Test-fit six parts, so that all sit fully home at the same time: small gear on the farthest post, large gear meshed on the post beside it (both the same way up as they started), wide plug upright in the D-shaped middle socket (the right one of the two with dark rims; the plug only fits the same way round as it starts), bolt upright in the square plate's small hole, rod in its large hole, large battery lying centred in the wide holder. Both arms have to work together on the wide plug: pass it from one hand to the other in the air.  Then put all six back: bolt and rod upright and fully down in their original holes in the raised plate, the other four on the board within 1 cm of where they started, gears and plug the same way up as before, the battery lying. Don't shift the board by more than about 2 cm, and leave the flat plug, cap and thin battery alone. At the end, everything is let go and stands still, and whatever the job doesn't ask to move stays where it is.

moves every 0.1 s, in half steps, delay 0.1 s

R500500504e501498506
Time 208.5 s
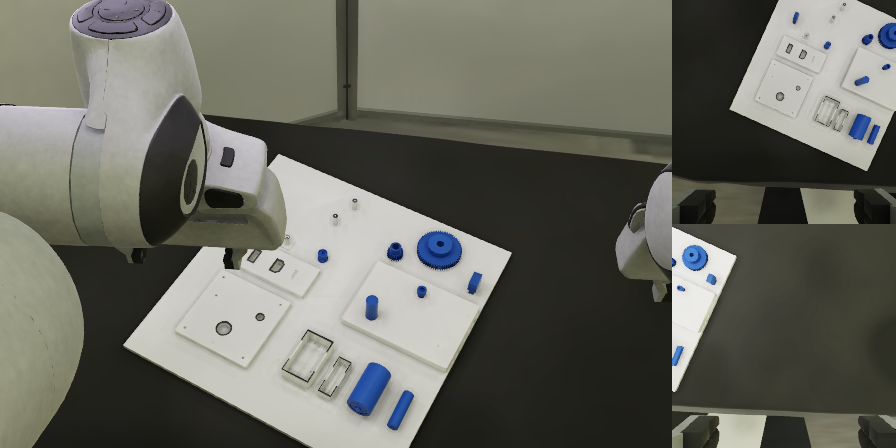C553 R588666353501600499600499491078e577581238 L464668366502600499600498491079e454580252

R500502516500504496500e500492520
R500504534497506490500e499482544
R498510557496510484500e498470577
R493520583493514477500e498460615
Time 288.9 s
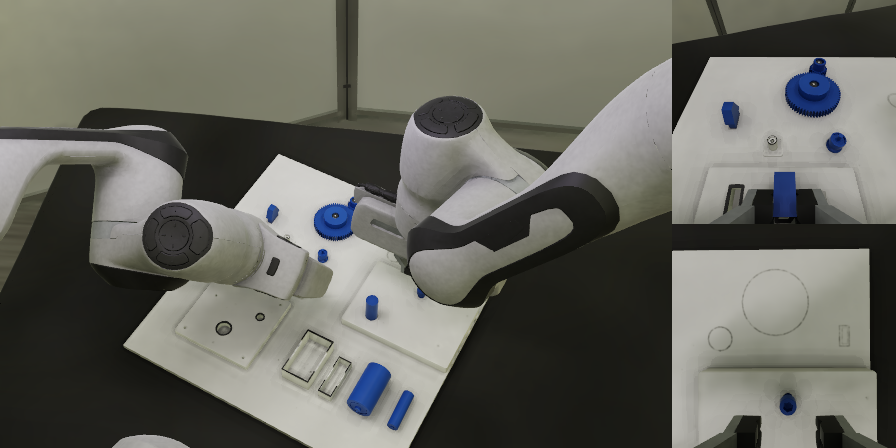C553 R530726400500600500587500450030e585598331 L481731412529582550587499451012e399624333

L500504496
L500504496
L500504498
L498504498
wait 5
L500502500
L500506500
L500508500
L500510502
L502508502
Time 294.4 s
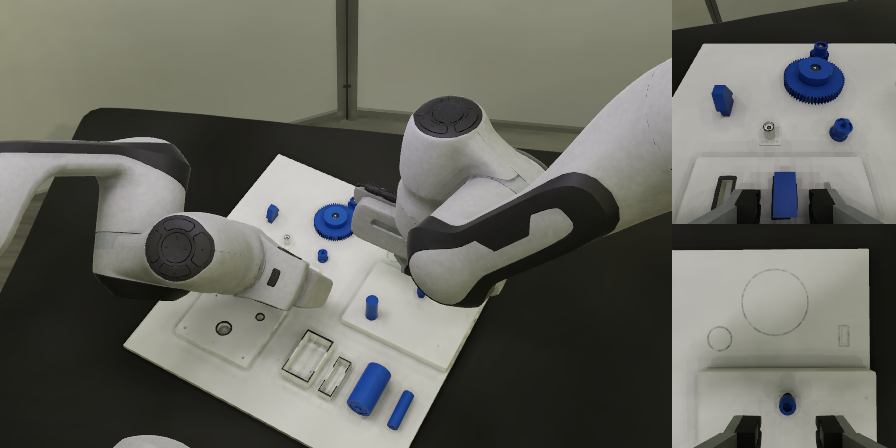C553 R530726399500600500587500450030e585599331 L481736412528582549587499451028e398628333

R498568502 L483432470
R494556505 L464412464500498500500
R491540507 L448402461500494502500
R489524509504502504500 L450418463500494502500
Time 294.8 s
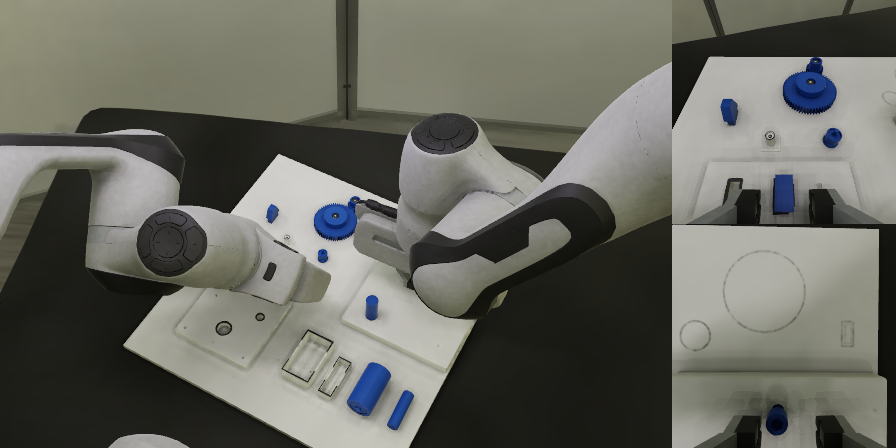C553 R531732398502600498587497451030e585602334 L480729411530581551587499451028e398623330

R491512511504502504500 L434430471500490504510
R493508511504502504500 L425440480500488502510
R495508507 L416442489500486500508
R496508502 L409442494502484500509
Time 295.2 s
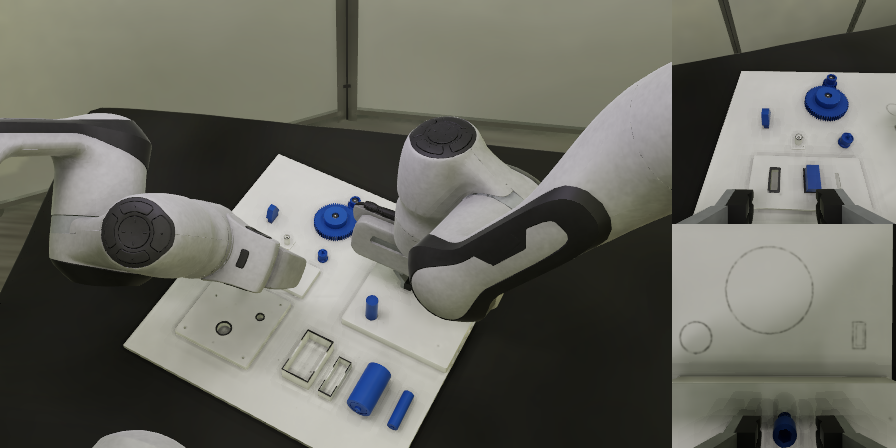C553 R530734399501600499587499451030e584603335 L471721410527580554589500455036e397615323

R498506500 L407440496502484500509
L409440498504484500507
L409440500504484500510
L410440504504482500510
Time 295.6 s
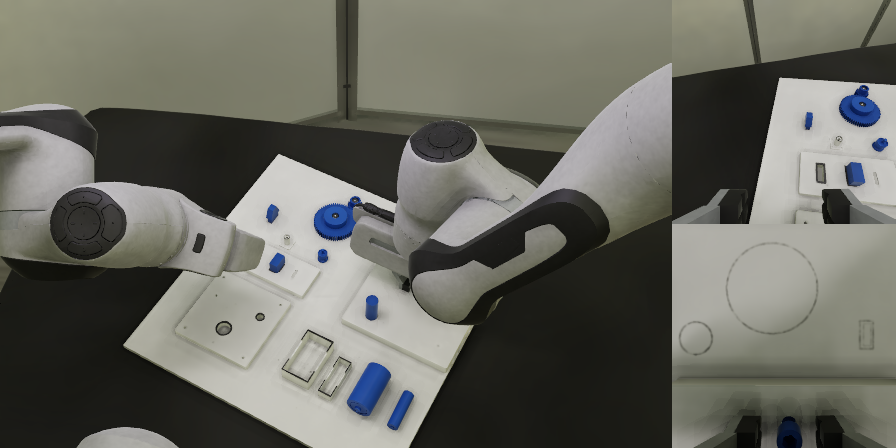C553 R530735399500600500587500451030e584604336 L457714412524578558592500462044e396610315

L412440506504482498507
L412440507504482498509
L412438507504484498509
L412440507504484500507
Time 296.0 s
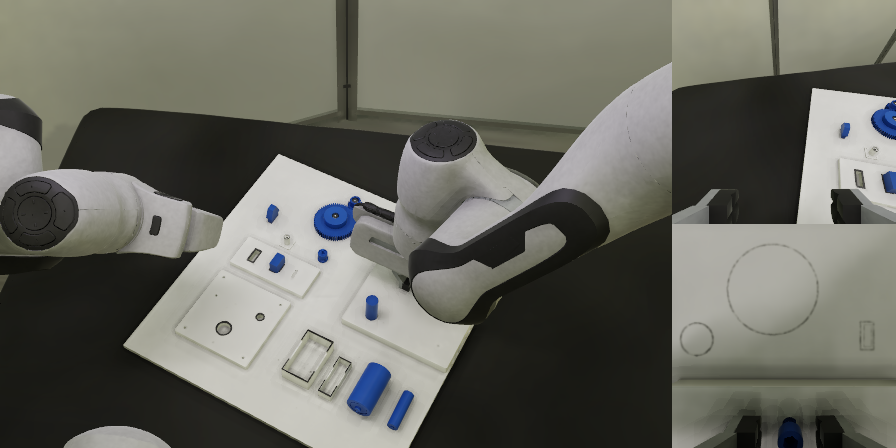C553 R530735400500600500587500451030e584604336 L444708415519576562595500470056e396607309

L412440507504484500510
L410440506504484500510
L412442506504484500507
L414446505504484500509
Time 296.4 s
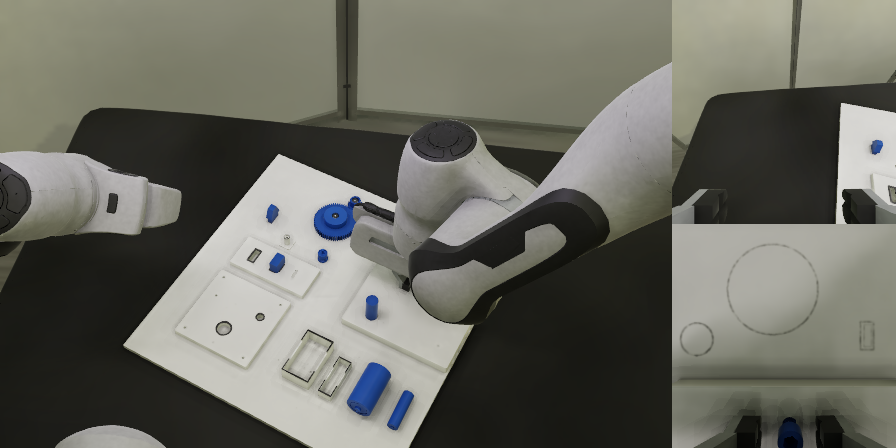C553 R530735400500600500587500451030e584604336 L431701418515574566598500478066e397603305

L422452502504486500509
L436458501504488500507
L447464498502492500500
L457468495502492500500
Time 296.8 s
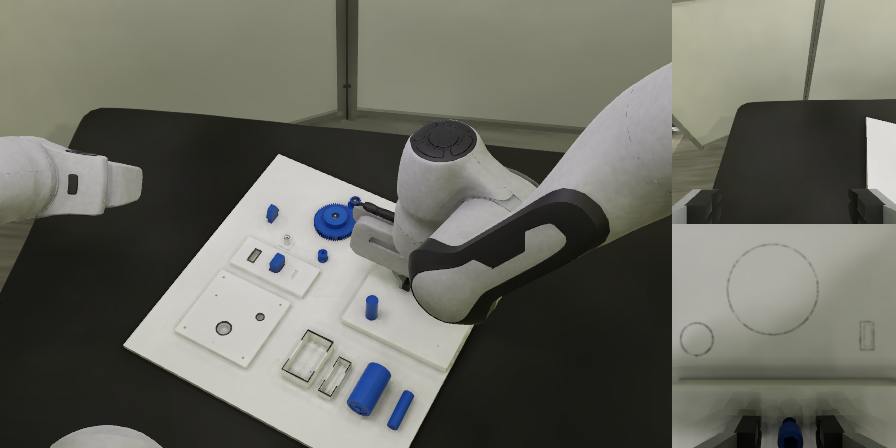C553 R530735400500600500587500451030e584604336 L420696420510572569599500485073e399601303

L465472494500494500505
L471474493500496500505
L475476493500496500505
L477478492
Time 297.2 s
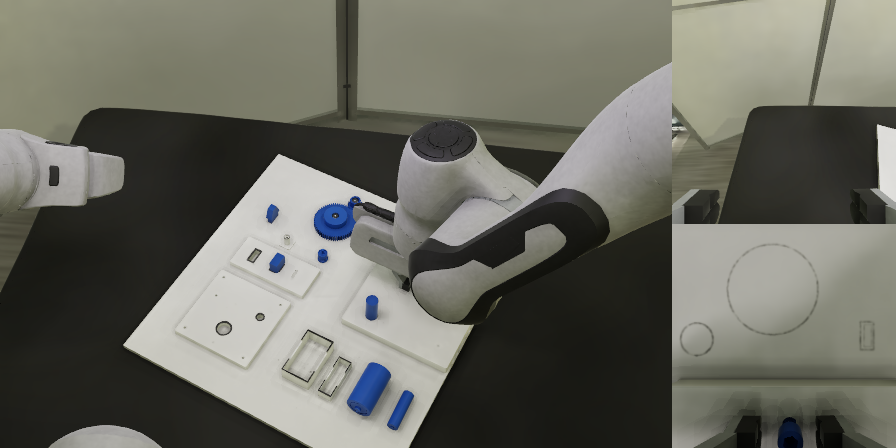C553 R530735400500600500587500451030e584604336 L415694421509571570599499488075e399600302

L479478494
L479478492500498500500
L481480494
L487482493
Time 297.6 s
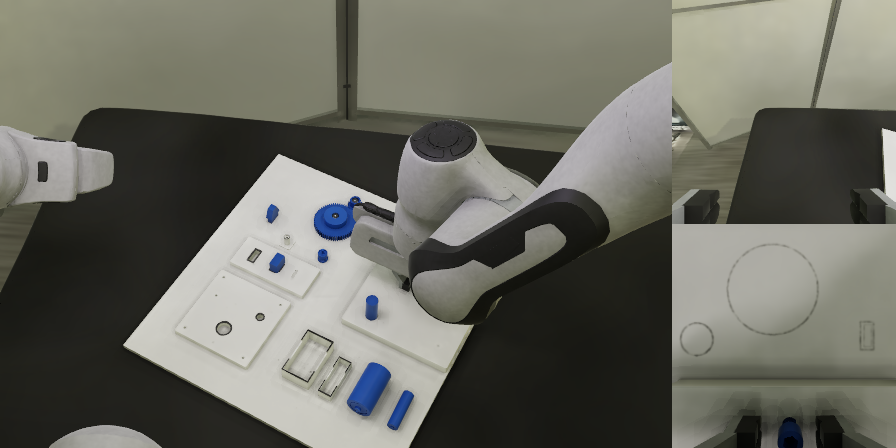C553 R530735400500600500587500451030e584604336 L412692421508570571600499490075e400599302

L493486493
L497488492
L497488492
L497488492
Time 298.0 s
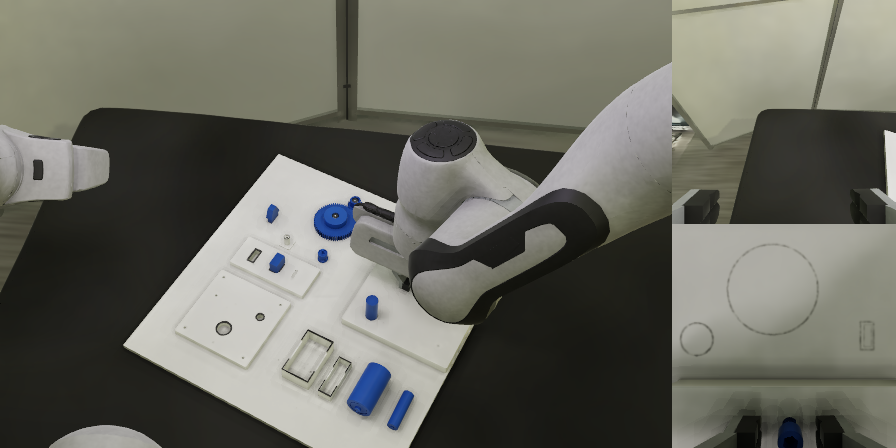C553 R530735400500600500587500451030e584604336 L411692421508570571600498491075e400599302

L495490492
L493492491
L491492491
L491494493
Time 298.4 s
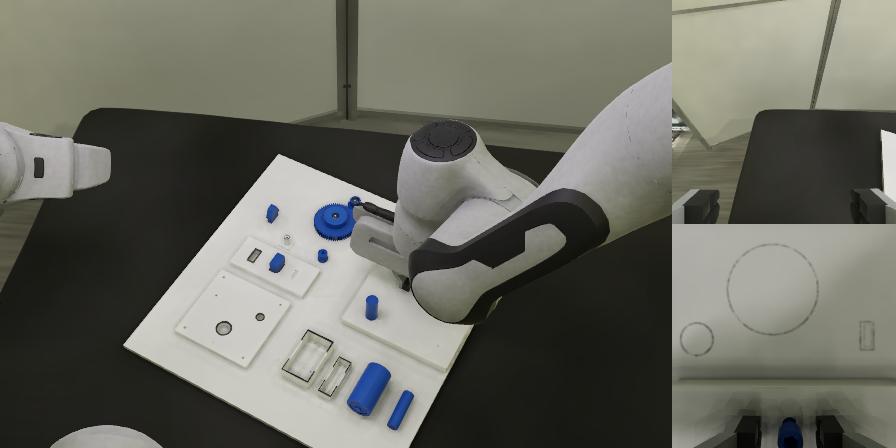C553 R530735400500600500587500451030e584604336 L412691421508570570599499489075e401598302

L491494495
L494496497
L496498498
hold
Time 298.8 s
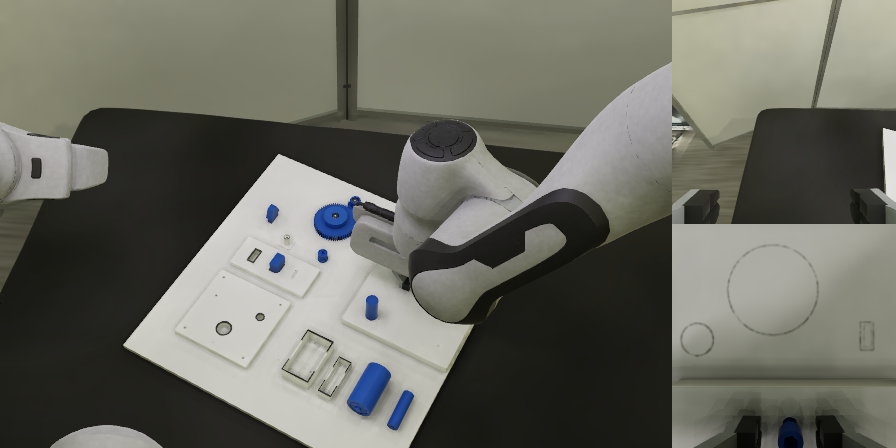C553 R530735400500600500587500451030e584604336 L411690420507571570599500490075e402597302

hold
hold
R502500498500500500469
R502500500500500500469
R502500500500500500482
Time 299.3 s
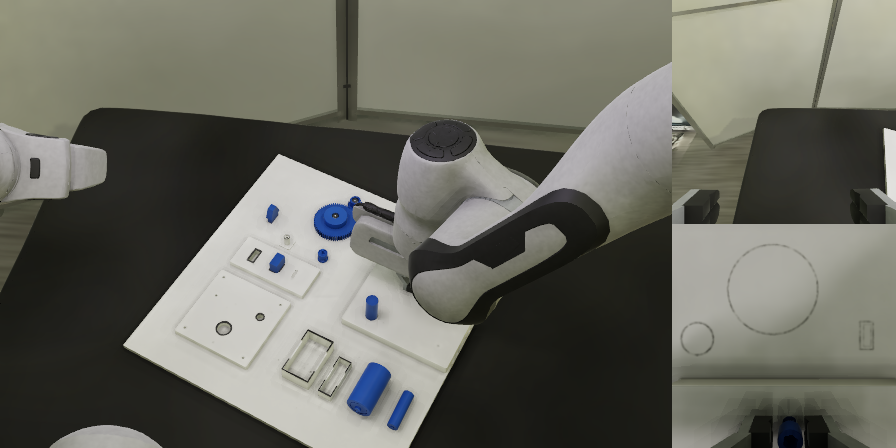C553 R530735400500600500587500451014e584604336 L411690420507571570600500490075e402597302

R500500500500500500488
R500500500500500500488
R500500500500500500488
R500488500
